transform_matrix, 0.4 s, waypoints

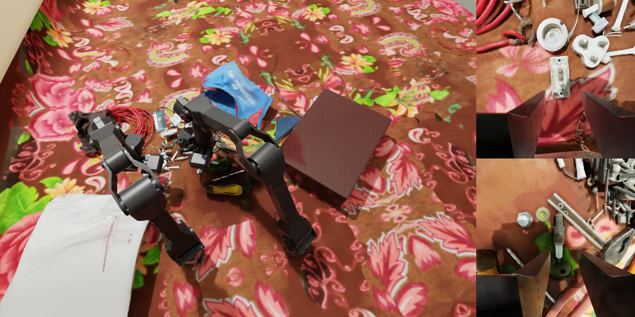R 322 94 62, 0 -1 -100, 96 -28 0, 28. L 278 325 65, 13 -3 -99, -20 -98 0, 38. Camera -145 14 844, 49 -2 -87, -8 -100 -2
right matrix: 0.282 0.959 -0.002 0.322 0.959 -0.282 -0.005 0.094 -0.006 0.000 -1.000 0.062; gripper: 0.028
left matrix: 0.972 -0.195 0.134 0.278 -0.193 -0.981 -0.030 0.325 0.137 0.003 -0.991 0.065; gripper: 0.038

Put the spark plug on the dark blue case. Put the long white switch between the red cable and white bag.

right matrix: 0.272 0.962 0.003 0.320 0.962 -0.272 -0.008 0.098 -0.007 0.005 -1.000 0.014
left matrix: 0.984 -0.113 0.140 0.287 -0.111 -0.994 -0.019 0.325 0.141 0.003 -0.990 0.015
